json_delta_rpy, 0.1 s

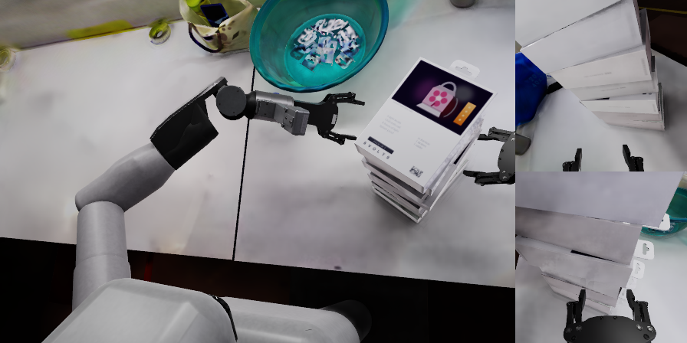R 382 -307 129, 23 84 -49, 96 -27 -1, 65. L 460 -81 142, 2 -84 -55, -86 27 -43, 66. Camera 152 -202 896, 23 39 -89, 10 -92 -38

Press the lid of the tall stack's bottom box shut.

{"right": {"position": {"x": -1.5, "y": 1.7, "z": -0.4}, "grip": 0.91}, "left": {"grip": 0.93}}
